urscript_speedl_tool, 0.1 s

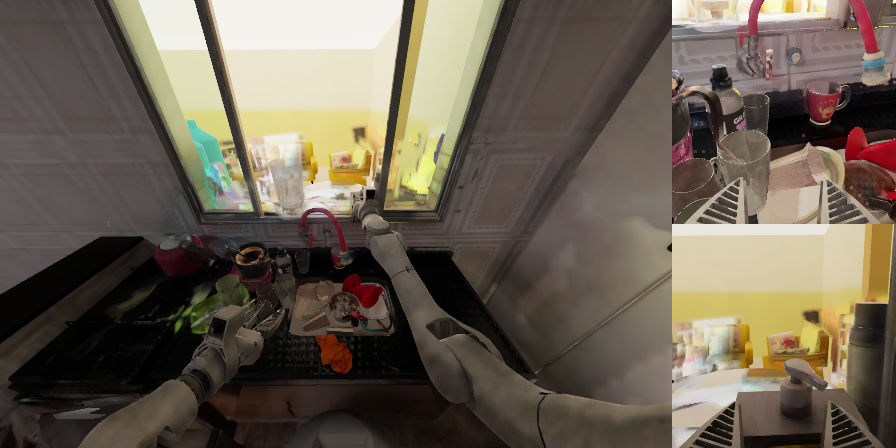R 118 367 796, -2 9 100, 100 0 2, 60. L -189 512 326, 21 46 86, 97 1 -24, 52. Base. Camera 743, 0 55 84, 100 0 0

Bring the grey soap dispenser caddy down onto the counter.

speedl(in_tool([-0.007, 0.039, 0.109, -0.06, 0.09, 0.02]), a=5) # right
rq_move(128) # right
speedl(in_tool([0.000, 0.000, 0.000, 0.00, 0.00, 0.00]), a=5) # left
rq_move(144) # left
set_base([0.000, 0.000, 0.00])
